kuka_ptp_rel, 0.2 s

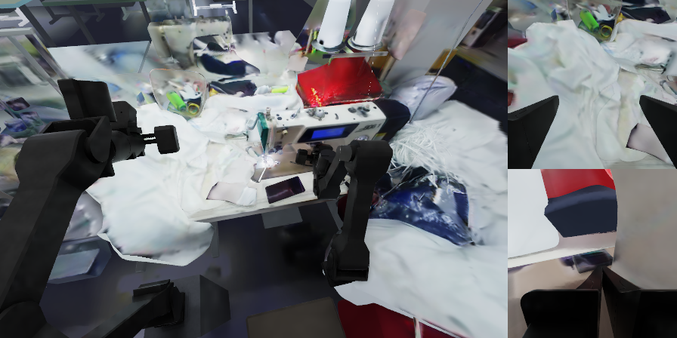R joints -12 128 36 80 10 2, 449 -357 25, 91 -37 -20, -37 -93 0, 0. L joints -1 71 73 -44 0 0, 354 224 276, 75 -1 -66, -2 -100 0, 86. Camera -33 17 624, 58 -11 -81, -19 -98 0

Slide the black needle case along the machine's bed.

R: PTP_REL {A1 1.44, A2 1.57, A3 2.18, A4 -0.03, A5 3.60, A6 0.43}
